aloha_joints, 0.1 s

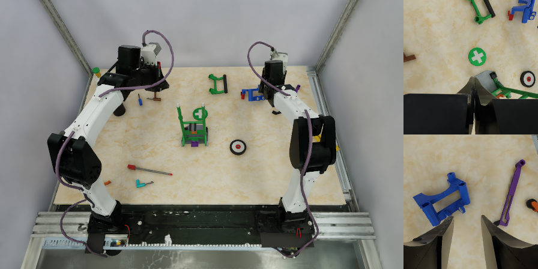R joints 8 107 80 -9 18 9, 523 -298 140, 79 -22 -57, -24 -97 4, 37. L joints -16 100 95 -31 19 -7, 458 117 243, 64 -52 -57, -43 -85 30, 0. Camera -158 -46 946, 49 4 -87, 1 -100 -4
[-0.274, 1.753, 1.659, -0.539, 0.333, -0.126, 0.00, 0.131, 1.875, 1.403, -0.150, 0.321, 0.161, 0.42]

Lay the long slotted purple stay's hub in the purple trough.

[-0.274, 1.753, 1.659, -0.539, 0.333, -0.126, 0.00, 0.061, 1.911, 1.345, 0.000, 0.351, 0.182, 0.42]
